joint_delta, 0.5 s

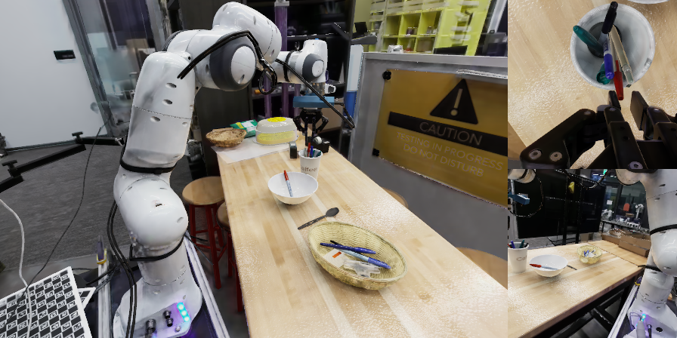R joints 8 21 15 -89 -6 110 -24, 622 231 173, -2 0 -100, -73 69 2, 20. Camera 3 -513 543, 39 80 -46, 88 -47 -6

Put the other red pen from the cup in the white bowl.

R497491500464498542496501
